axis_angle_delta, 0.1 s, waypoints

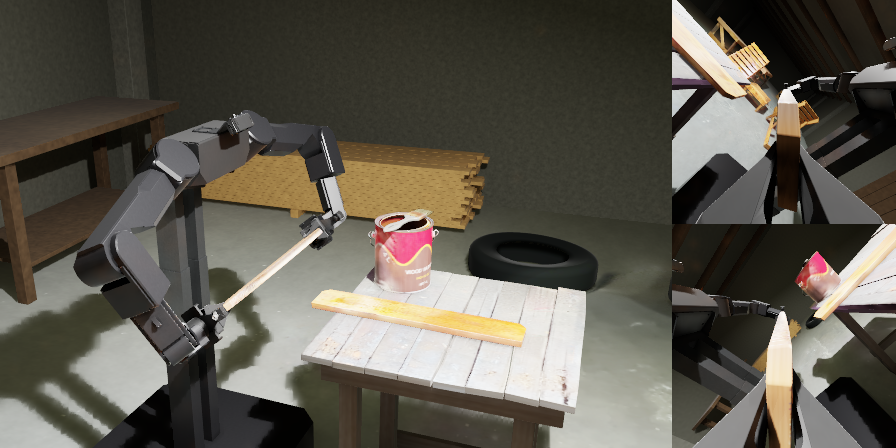R 287 -256 102, 14 98 11, 65 -1 -76, 19. L 287 260 101, 13 -99 10, -64 -1 76, 19. Base. Camera 1117 -1585 888, -35 87 -34, 93 37 0

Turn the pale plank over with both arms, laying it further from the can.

right position: 0.3 -0.2 0.0; rotation: -0.06 1.00 0.05 9.2; gripper: 0.0
left position: 0.2 -0.3 0.0; rotation: -0.08 1.00 -0.05 9.5; gripper: 0.0
base: 0.0 0.0 0.0
